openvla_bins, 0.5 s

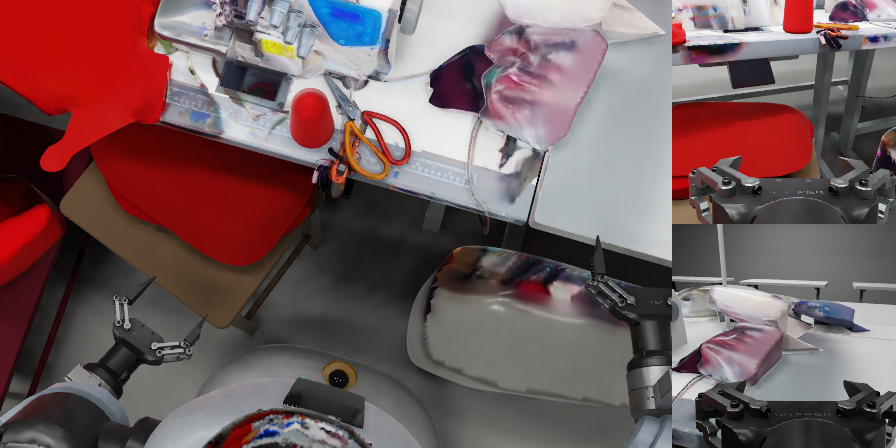R 409 17 1073, 3 -90 44, 100 3 -2, 103. L -245 114 1248, 52 -63 58, 82 57 -11, 103. Camera 1173, 0 -19 -98

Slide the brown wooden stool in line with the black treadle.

128 128 128 128 128 128 255 99 162 205 127 128 131 255
